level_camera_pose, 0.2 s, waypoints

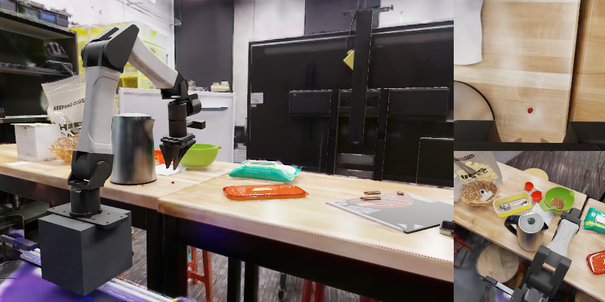R -173 188 967, 0 98 21, 90 9 -43, 24. Camera 252, 0 14 99, 100 -2 0
R457547492500598521590509457024

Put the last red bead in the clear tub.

R457549494502597524589509455024
